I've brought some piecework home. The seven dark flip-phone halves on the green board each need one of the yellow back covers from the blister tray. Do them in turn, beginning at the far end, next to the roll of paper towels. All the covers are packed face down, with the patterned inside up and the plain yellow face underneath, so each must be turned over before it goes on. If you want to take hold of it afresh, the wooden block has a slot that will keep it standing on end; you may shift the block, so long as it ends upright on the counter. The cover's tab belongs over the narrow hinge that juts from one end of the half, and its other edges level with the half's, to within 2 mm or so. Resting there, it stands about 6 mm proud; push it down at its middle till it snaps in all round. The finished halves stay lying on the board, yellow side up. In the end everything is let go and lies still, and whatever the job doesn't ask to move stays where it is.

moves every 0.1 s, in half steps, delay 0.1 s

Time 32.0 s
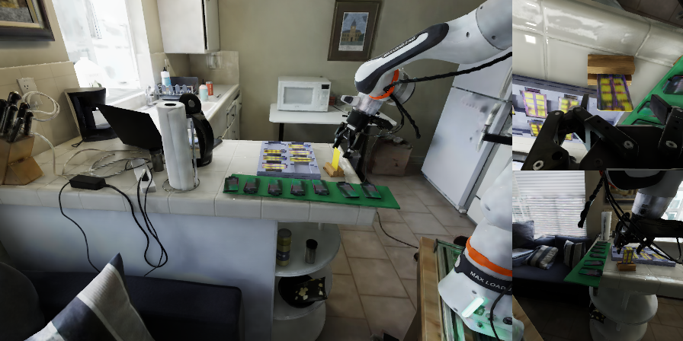C527 R578596470464593494515500401085e640489370

R497494510506506444500
R496498508504506443500
R495502511504506443500
R495506513504506443500
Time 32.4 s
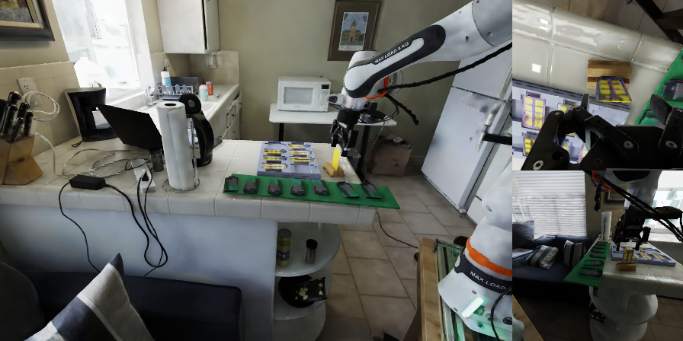C527 R577595469493600500515501401085e637490370

R494508516505506442500
R496510518504508440500
R495512521507508441500
R496512522507508441500
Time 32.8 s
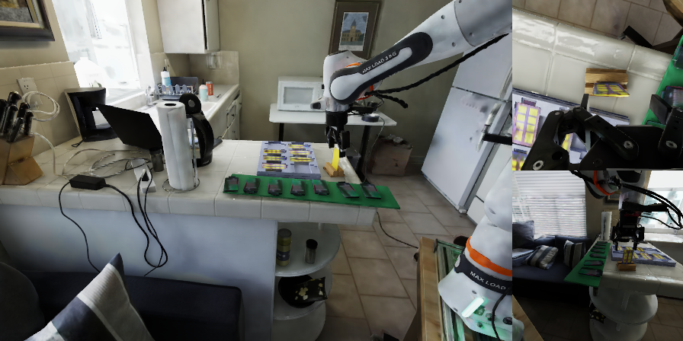C527 R576595468520598503516500401085e632491375

R496514522508506440500
R498514524508506440500
R498516524510508441500
R498516524511508440500
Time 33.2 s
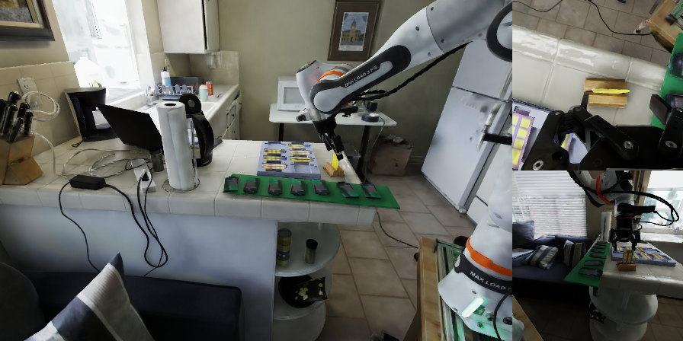C527 R576597468546589507516499401085e623495382

R500516524511508440500
R503518525512506442500
R503518525514506443500
R502512523511506457500
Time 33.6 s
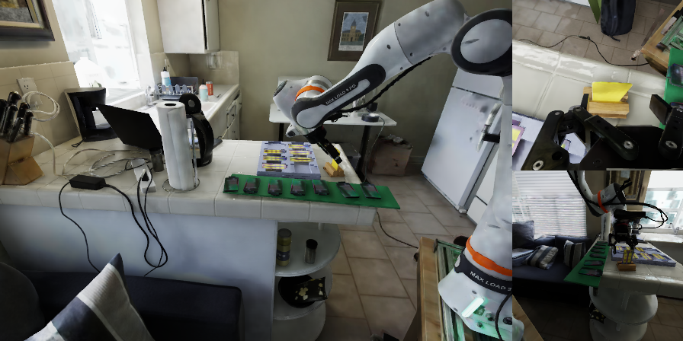C527 R576600468568572510516498401085e612501390

R503508525511508460481
R508504524512508459481
R508500524512506462485
R508504521513506463495
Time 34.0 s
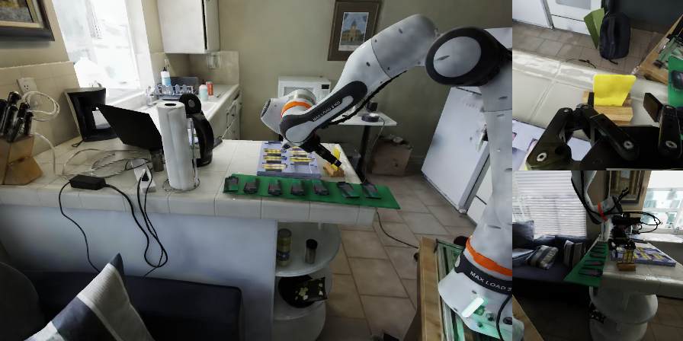C527 R577602469581558511516497401069e604507394

R507506520512506465500
R507502520510506473500
R502498520509506481500
R501494519509506489500
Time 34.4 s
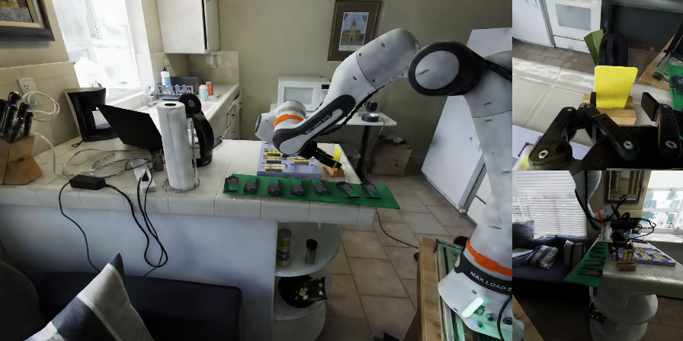C527 R578604469588546512515497401066e599513397

R503488518510506493500
R502488516510504493500
R503488515508504494500
R501494512506504495500
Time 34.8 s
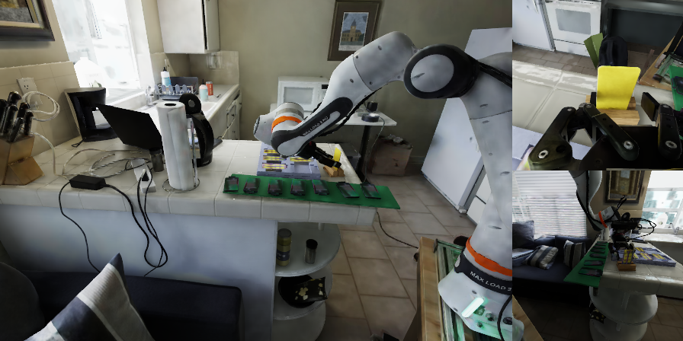C527 R578603470589544512514498401066e597514398

R500500507505502496500
R501504504
hold
hold
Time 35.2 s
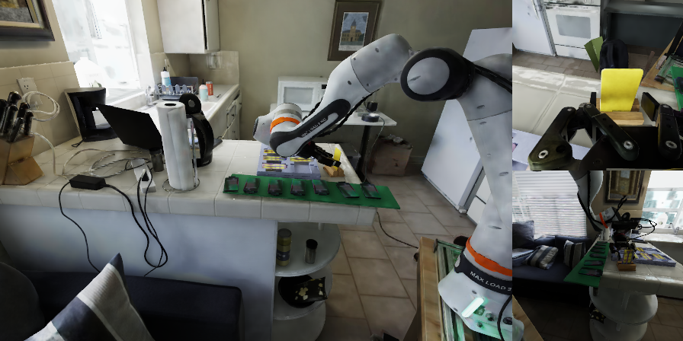C527 R578603472590542512513500401066e596515398

hold
hold
hold
hold
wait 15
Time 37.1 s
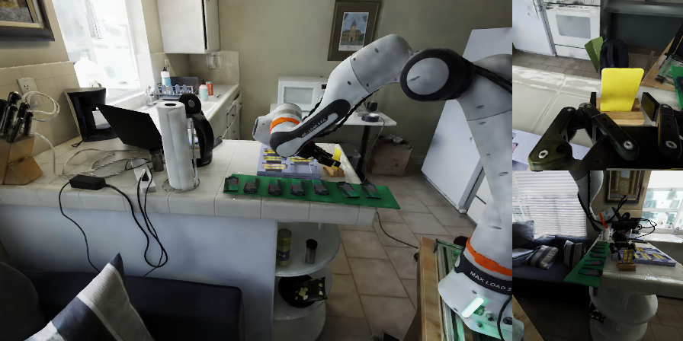C527 R578603472590542512513501401066e596515398

hold
hold
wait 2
R501500502498502501494
R502500503496502501494
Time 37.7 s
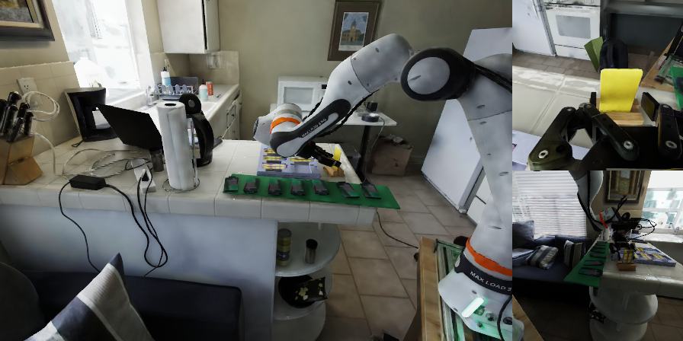C527 R579603471590542512513500401065e597515398

R502500503496502501460
R501500502496502501460
R498500501497502502460
R497500500497502502460
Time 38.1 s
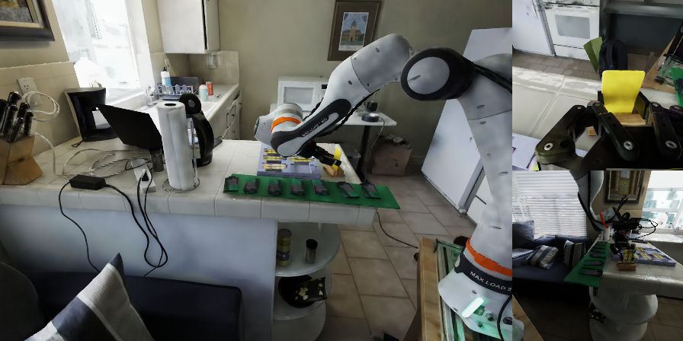C527 R579603472590542512513500401048e597515399

R497500500498502501460
R497500500498502501460
hold
hold
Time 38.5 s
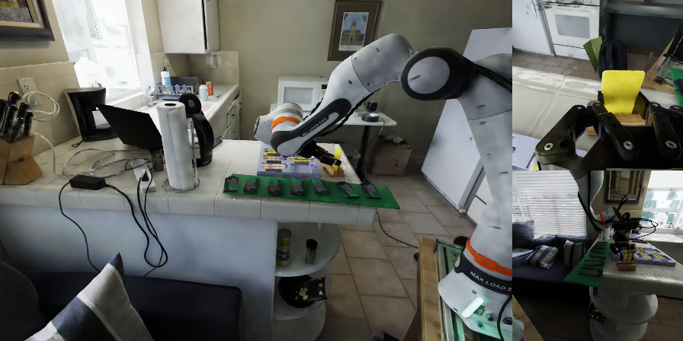C527 R579603472590542511513499401048e597515399

hold
hold
R496480501
R496460501
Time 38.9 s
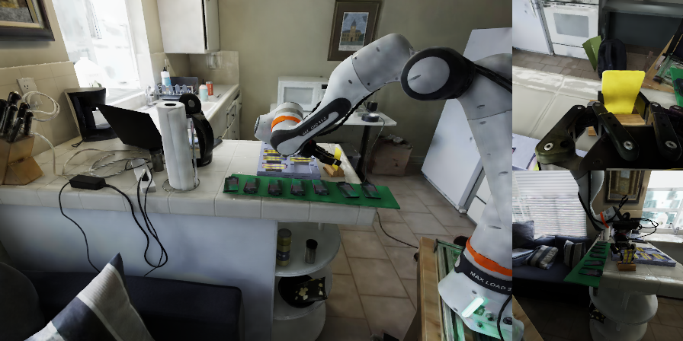C527 R579603472590543510512499401048e597515399

R497432500
R496410498
R495414496499506506490
R491426494500510510490
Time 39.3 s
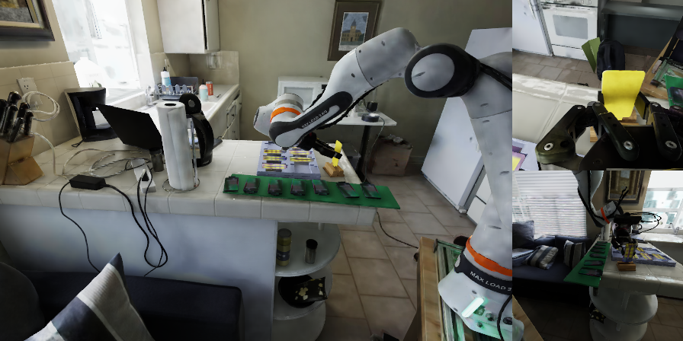C527 R579594472590543509511498401048e598513398

R480444492500522520490
R471456491500530527490
R460470492501536532490
R453478492505540534490
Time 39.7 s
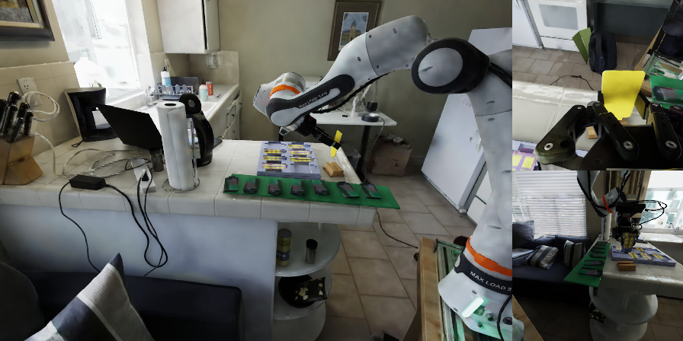C527 R575585470585553500501498400048e601511397

R444492491507542534490
R437502488511544532490
R436512487512544531490
R433518486513546528490
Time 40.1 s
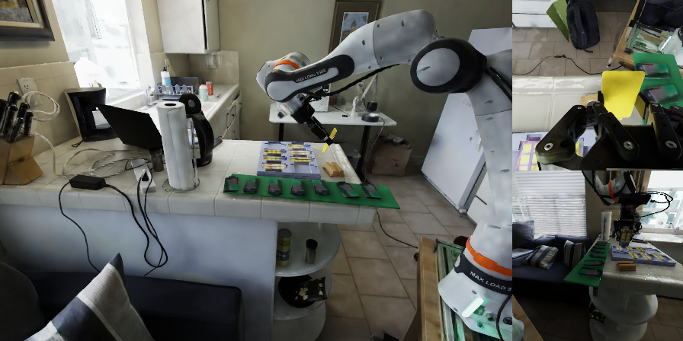C527 R567581467571569485483497402048e602511399

R432524487515546528490
R430528489517546530490
R430530489519546530490
R432526485521546529490
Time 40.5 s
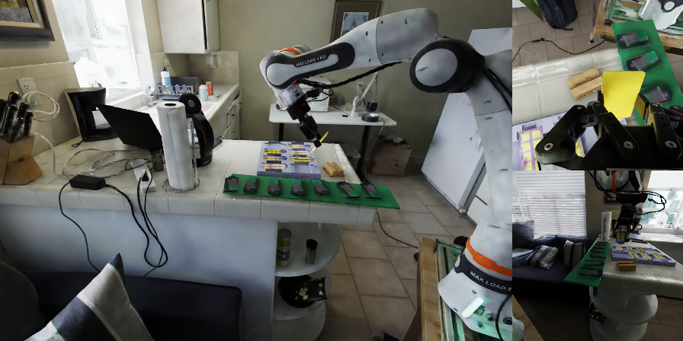C527 R557583464553581475463496407048e603511400

R436524479524546527490
R440522472524546527490
R444524466526546526490
R446526462528546525490
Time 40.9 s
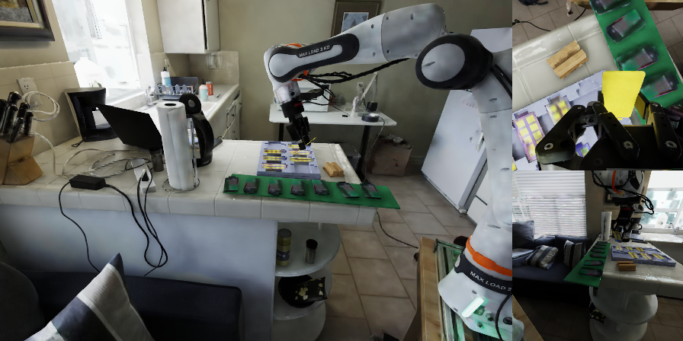C527 R544586463533591475445497417048e606508398

R445528458528546522490
R443530455528546522490
R440532454530546521490
R440534454531546519490
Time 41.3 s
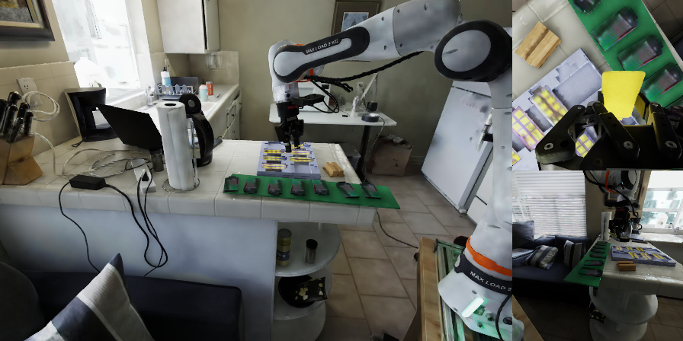C527 R532588459515597482429497429048e609503392

R440536454532546517490
R440536454532546517490
R438538458533546515490
R440538464535546514490
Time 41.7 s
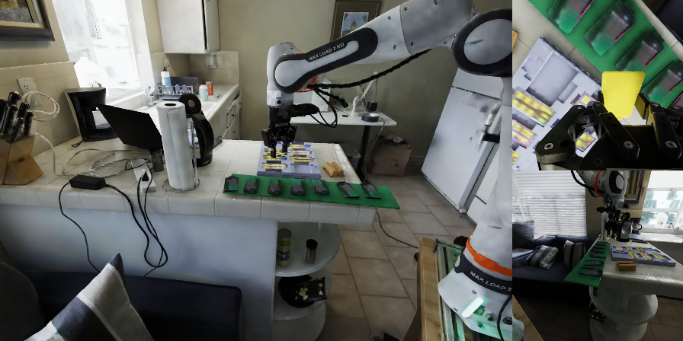C527 R520591455502600493417498444048e611500386

R439540470537546510490
R437540471539544509490
R433540475537544508490
R433540479536540506490
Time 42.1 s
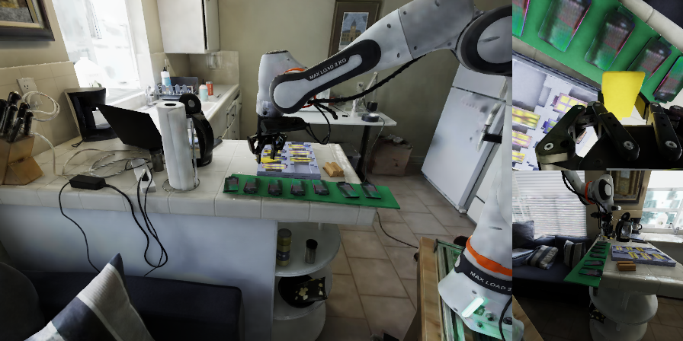C527 R506595450494599513406499465048e610499382

R451538491528532505490
R457538499525528504490
R461534508524524502490
R461530508523522501490
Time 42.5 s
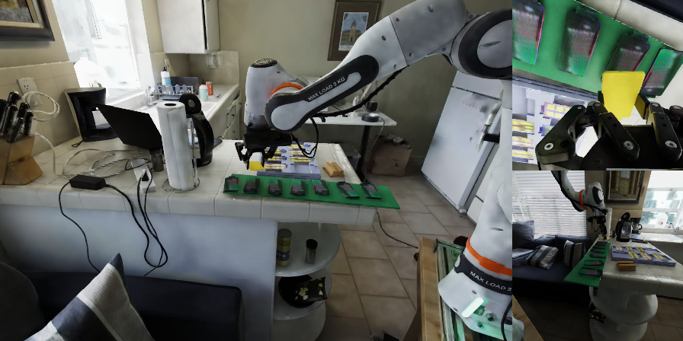C527 R498598446494596526402499481048e605501380

R460528506520518500490
R467524506517514500490
R474522509514512499490
R478520511513512498490
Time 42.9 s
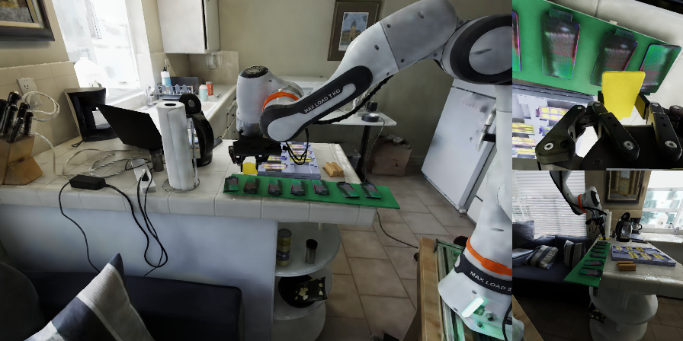C527 R494600445495594533401499488048e602503379

R480520510513512498490
R480520507513512498490
R482520506514510495490
R485520506514510495490
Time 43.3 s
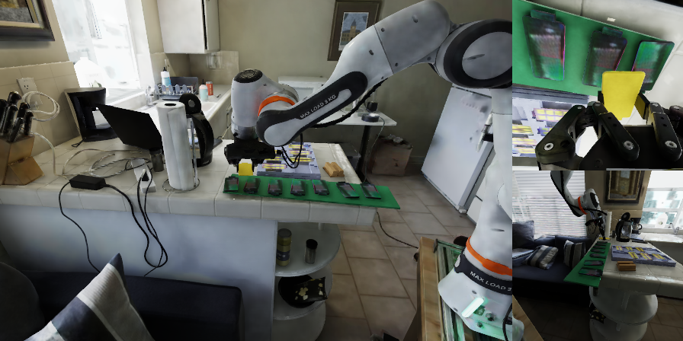C527 R490601446495593537400498493048e599504379

R490518507511508495490
R496516508509506496490
R500514507506504495490
R503512508506504495490
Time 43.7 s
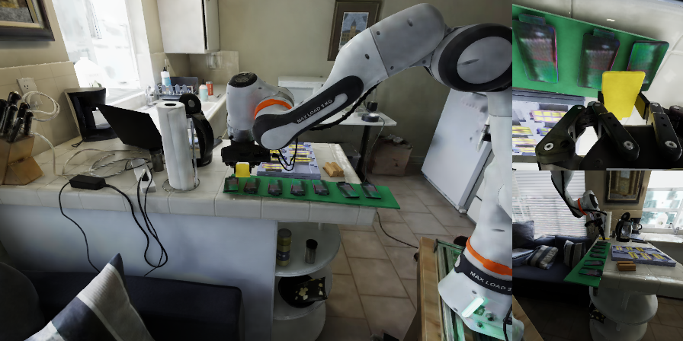C527 R488602446496592539400498495048e597506379

R503512508506504495490
R504512505506504495490
R501512504505502496490
R500510503
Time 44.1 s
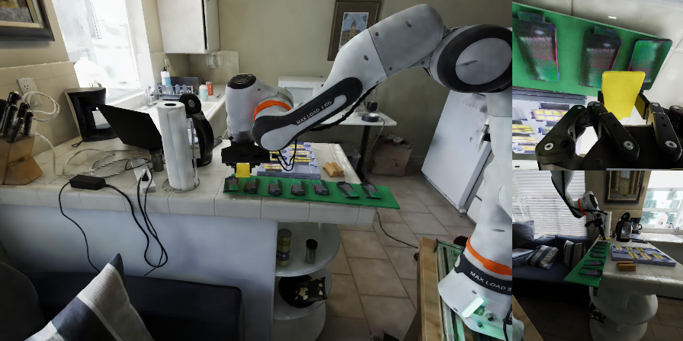C527 R488602446497591541400499496048e596506379

R500504503
hold
hold
hold
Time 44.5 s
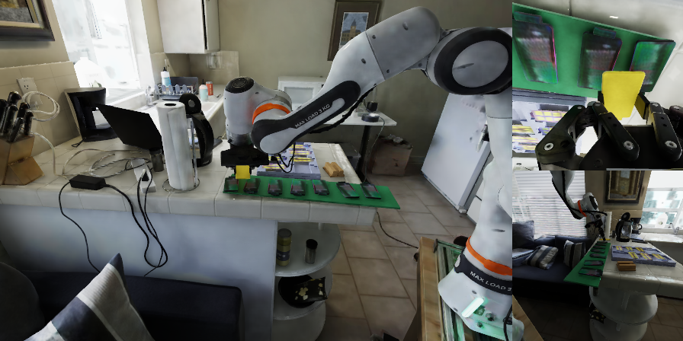C527 R488603447499591542400500497048e595507379

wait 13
R487502489
R472504481497500500490
R457508472
R447512471494502499490
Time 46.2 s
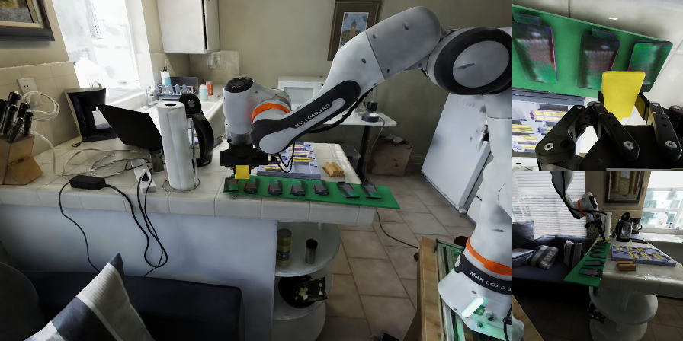C527 R487603445499591542400500496048e595507378

R447516474493502500490
R457518484494504502490
R464524491494504502490
R471526494494504502490
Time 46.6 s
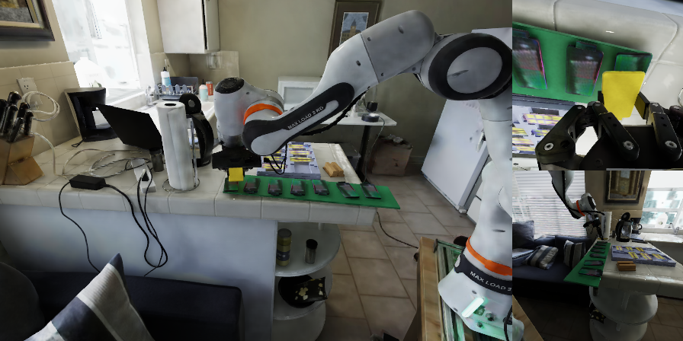C527 R482603442499591542400501495048e592509378

R475528493493504500490
R474528491494504502490
R477522492494504502490
R481522494494504502490
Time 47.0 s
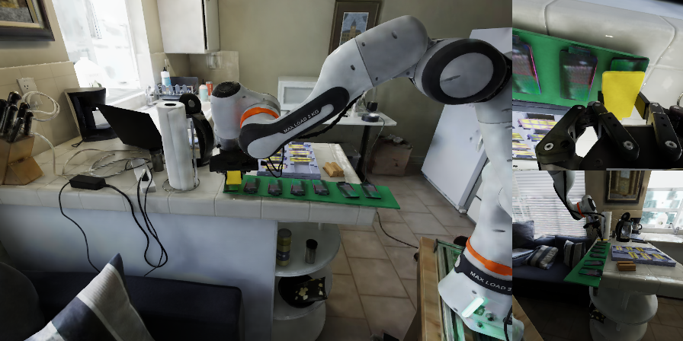C527 R481606441499591541400501496048e590511379

R484522494494504502490
R485524496494504502490
R485520496494504502490
R485516496495504504490
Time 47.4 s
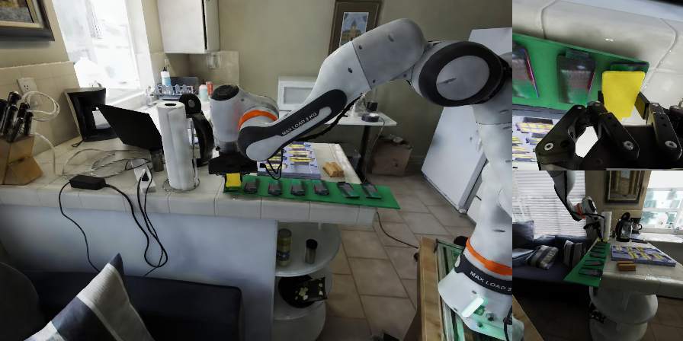C527 R480608441500592540400502496048e589512379

R483512497495504504490
R483510497495504504490
R483508497495502504490
R485510496495502504490
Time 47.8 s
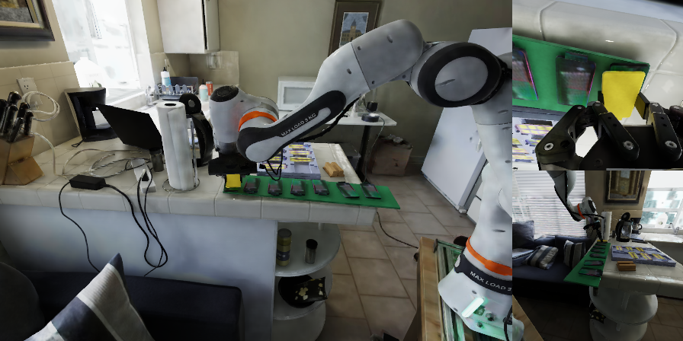C527 R480609441500592540400502496048e588513379

R486508498
R490508500
R493504500
hold
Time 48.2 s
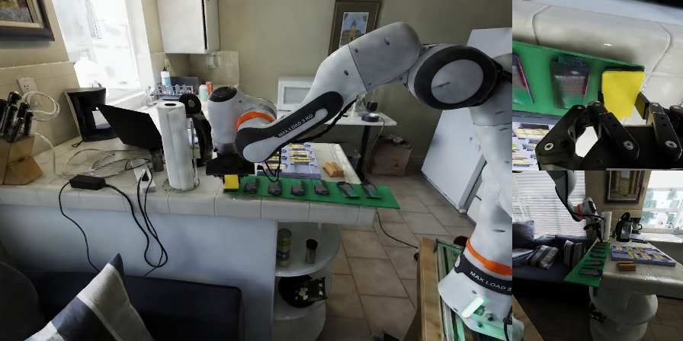C527 R479610441499592538400501497048e587514379

hold
hold
hold
hold
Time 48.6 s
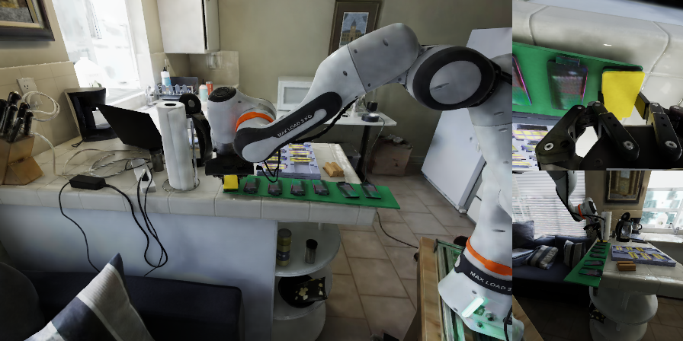C527 R478610441499592538400500497048e587514380

hold
hold
R502498499500500500514
R502498499500500500514
R503498500500500500514
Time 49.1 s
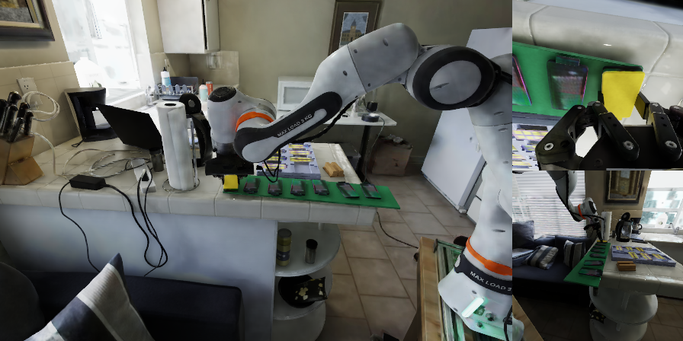C527 R478610441499593538400500497051e587514380

R503498500500500500508
R503498500
R502498499
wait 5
R502494499497500500500
R502488499494500499500
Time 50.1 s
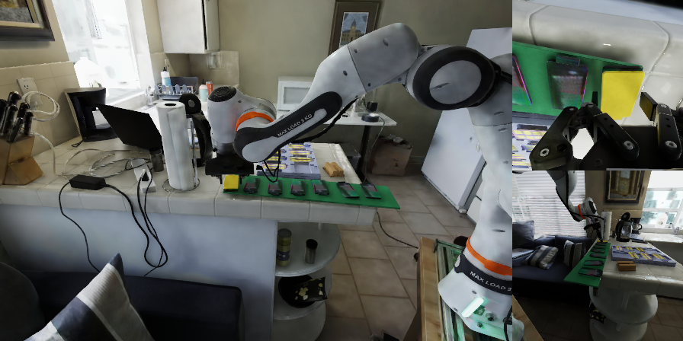C527 R478610441499593538400500497063e587514380

R502484499492500499500
R503480500482498498500
R506480501473498497500
R506482501475498496500
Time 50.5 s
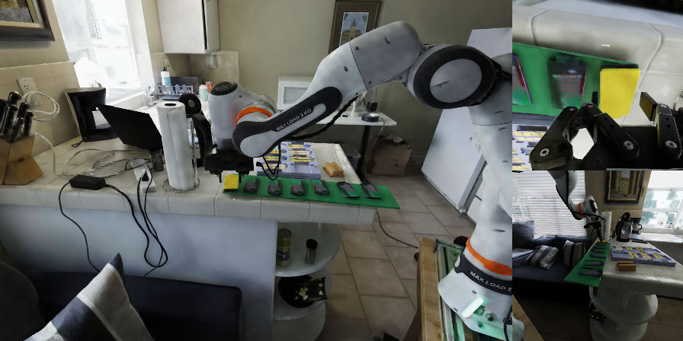C527 R478608440498595532400498498063e588514381

R505482504469498495500
R502484499464496494500
R499492498458496496460
R494500502455496495460
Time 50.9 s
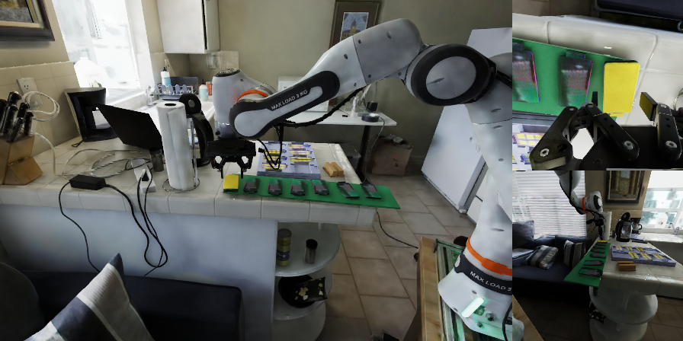C527 R480604440498599516400499498061e589514385

R491512504468498496460
R487518507482498496460
R487524502492496496461
R488524497495496496471
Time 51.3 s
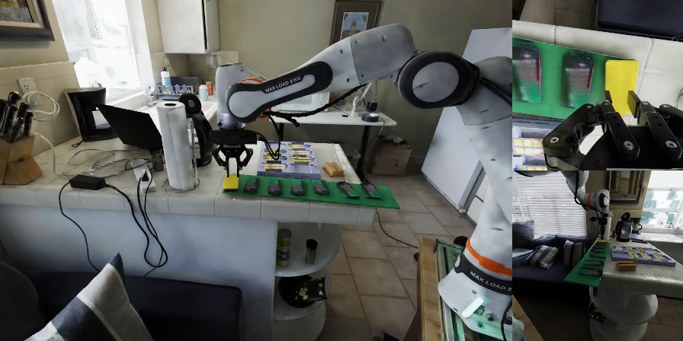C527 R480604441498600502400499498025e588517390

R492524496498498497480
R494524499498498497490
R496526501
R496528501
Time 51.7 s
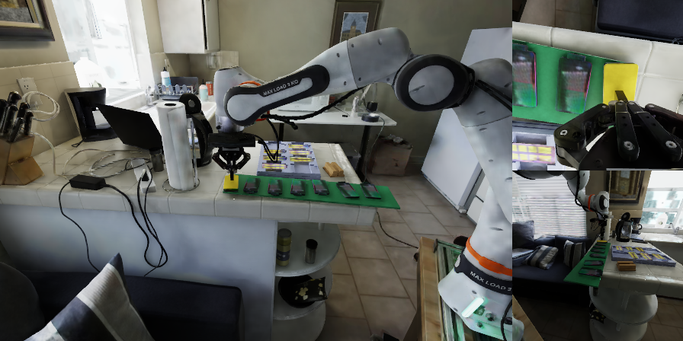C527 R479606440499600501400499498000e587519390

R494524502
R494526502
R494526502
R497526502499498498500
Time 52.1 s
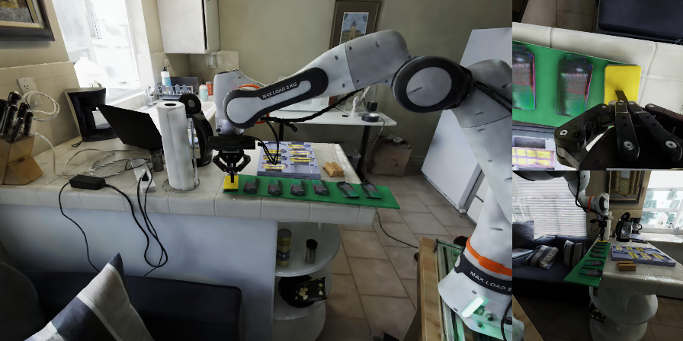C527 R479608440500600500400500498000e587519390

R498530501
R500534500498498497500
R500536500
R500538500
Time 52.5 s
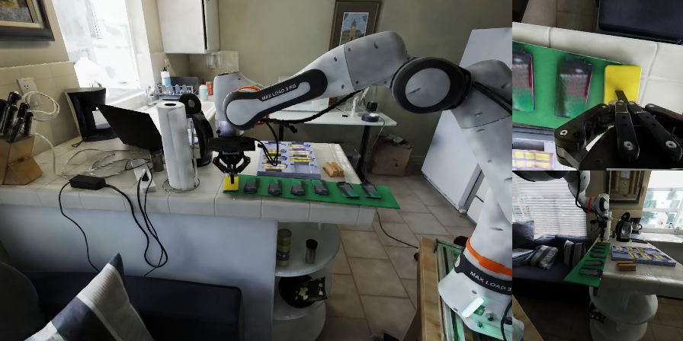C527 R479609440500600500400500498000e586520391

R500540500498498497500
R502542499
R502548499496498495500
R503554498498498494500
R503558498498498494500
R506562498497498492500
R508568497497498492500
R508572497497498492500
R500500500500500500500
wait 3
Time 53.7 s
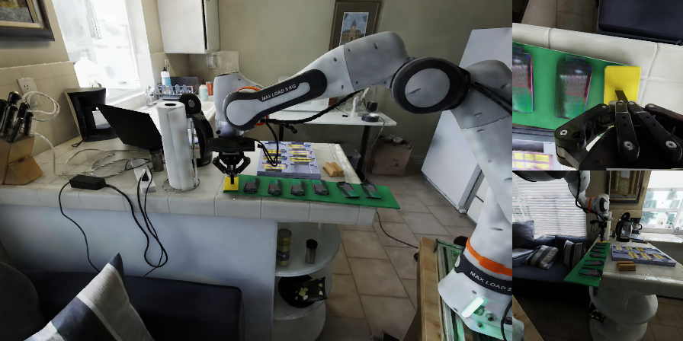C527 R479609439500600499400500498000e586520391

hold
R501488502500502500500
R501474502499506498500
R502458503494518499540
R506448501490530497540
R518448512486542498540
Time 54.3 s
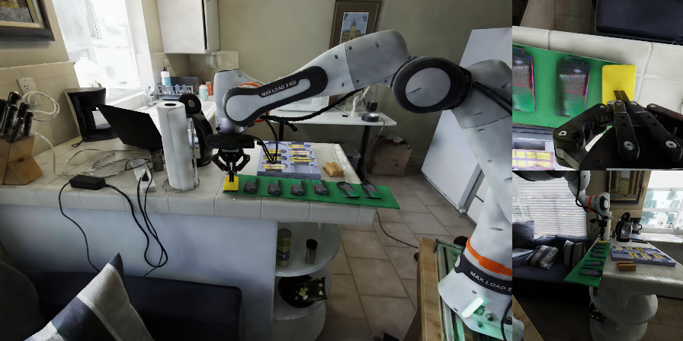C527 R479606439499600498400499501008e587520391

R530454521484548499540
R542468531483552500540
R552478539480554500532
R558488537481556501523
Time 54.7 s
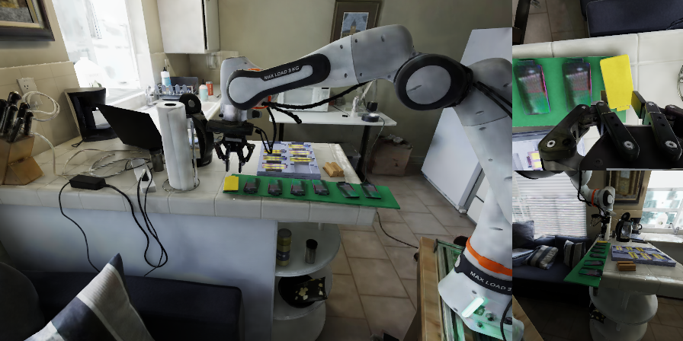C527 R481599443495599491403498523045e589518392

R563494533481556501514
R565500529482556503505
R563502529484556504500
R563504529485558506500
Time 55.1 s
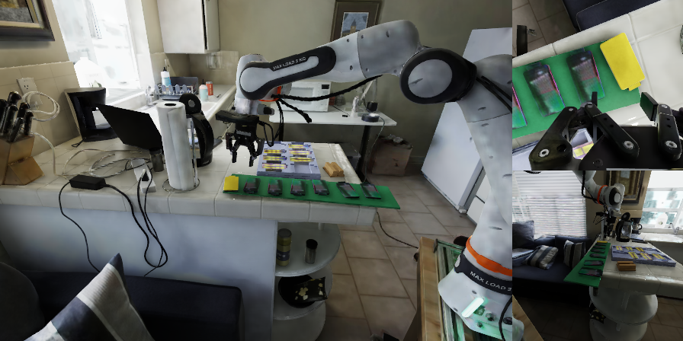C527 R488598450489598483412498548064e594515395

R564504528483558507500
R564506528484556509500
R564506528486556508500
R566506527487556509500
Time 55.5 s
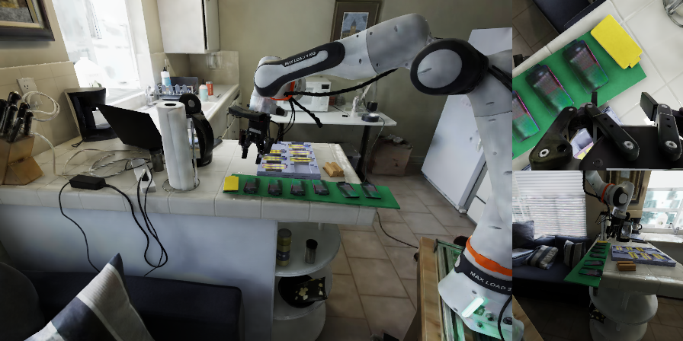C527 R496598457478595479428499569064e600511395

R565506525488556511500
R565506525488556511500
R566506524489556513500
R564508523489556513500
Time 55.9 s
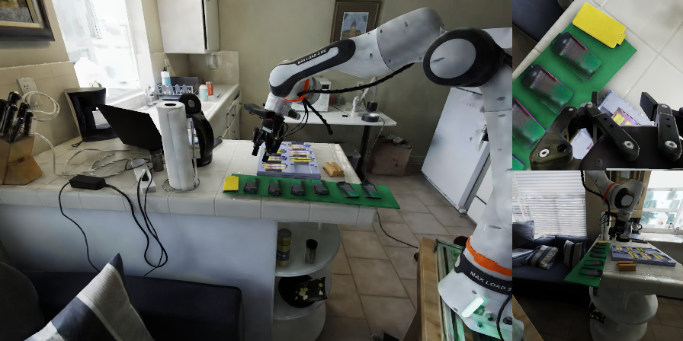C527 R502598463467592481446498584064e606506395

R564508523489556513500
R564510523491556514500
R560510521492554513500
R549510509494540509500
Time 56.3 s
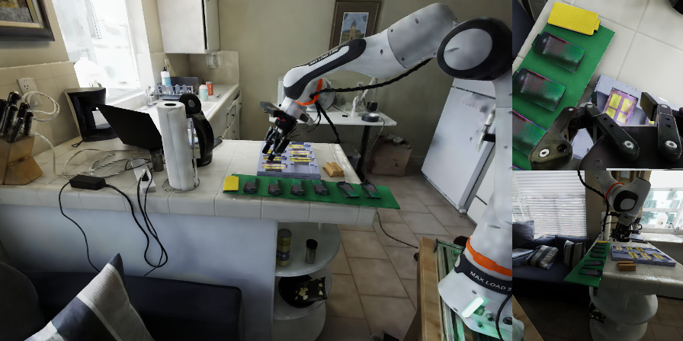C527 R510599471453588489473498596064e612502392

R541512502495536506500
R532514499495532506500
R527516500495530506500
R524516500496526505500
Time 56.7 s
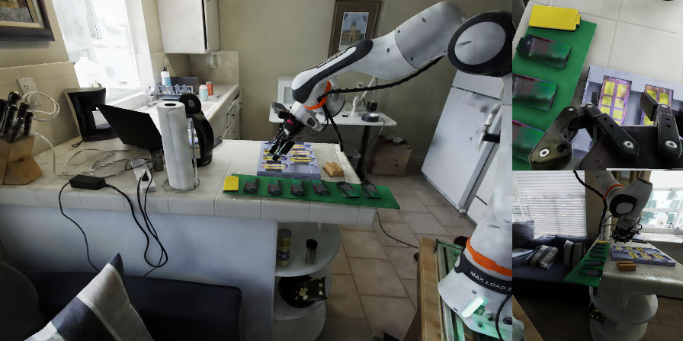C527 R515601474447585496490499600064e615500390

R520512498497520502500
R515512494497518502500
R510514490498518504500
R506516488498518504500
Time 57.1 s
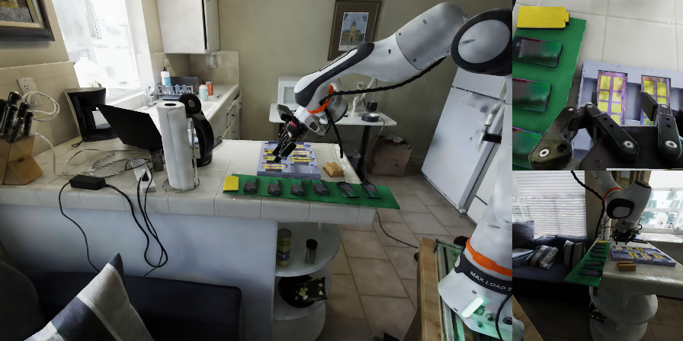C527 R518603475445583500499499600064e616499389

R502518486498518504500
R501514484497512502500
R501508484498508501500
R499502486
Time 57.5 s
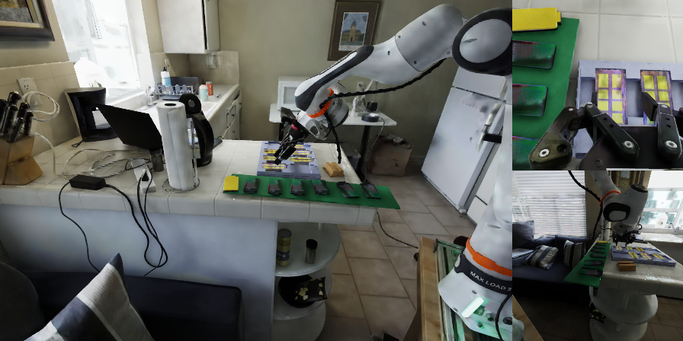C527 R518605476443582505507499600064e616499389

R498500487
R498500487
R499500486
R499500488
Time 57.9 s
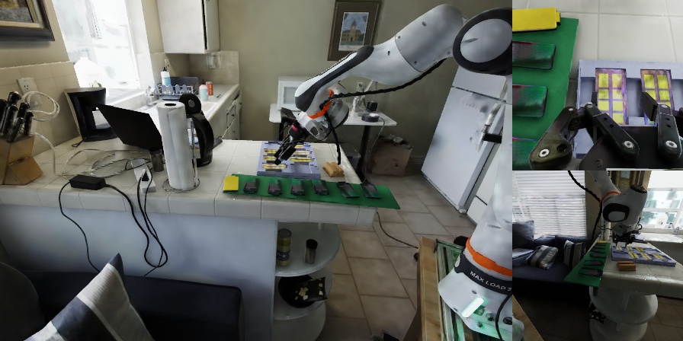C527 R518605475443582505508499600064e616499389

R500500490
R499498496
hold
hold
